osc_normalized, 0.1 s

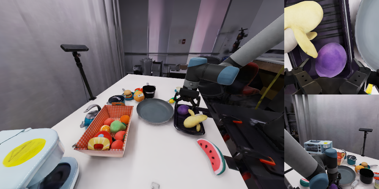R 419 -95 56, 1 0 -100, 98 -18 1, 85. Camera 532 434 427, 27 -82 -50, -95 -31 0

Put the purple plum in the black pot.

[-0.002, 0.002, -0.006, 0.000, 0.000, 0.000, -0.91]
